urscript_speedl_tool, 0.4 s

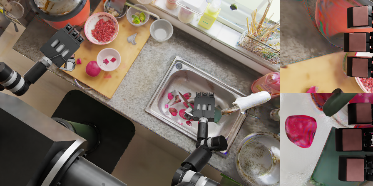R 330 1509 146, -54 75 38, 83 40 39, 18, tips -23 93 159, -29 121 150, -40 128 114, -37 146 89. L -318 1170 405, 67 74 1, 9 -7 -99, 35, tips -21 -99 156, -31 -134 151, -39 -152 126, -37 -172 100. Base. Camera 1538, 0 99 17, 100 0 0

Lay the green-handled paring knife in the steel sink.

speedl(in_tool([-0.001, 0.008, 0.014, 0.02, 0.00, 0.02]), a=5) # right
rq_move(219) # right
set_thumb([0.000, 0.000, 0.000]) # right
set_index([0.000, 0.000, 0.000]) # right
set_middle([0.000, 0.000, 0.000]) # right
set_ring([0.000, 0.000, 0.000]) # right
speedl(in_tool([-0.001, 0.000, 0.000, 0.00, 0.00, -0.01]), a=5) # left
rq_move(183) # left
set_thumb([0.000, 0.000, 0.000]) # left
set_index([0.000, 0.000, 0.000]) # left
set_middle([0.000, 0.000, 0.000]) # left
set_ring([0.000, 0.000, 0.000]) # left
set_base([0.000, 0.000, 0.004])
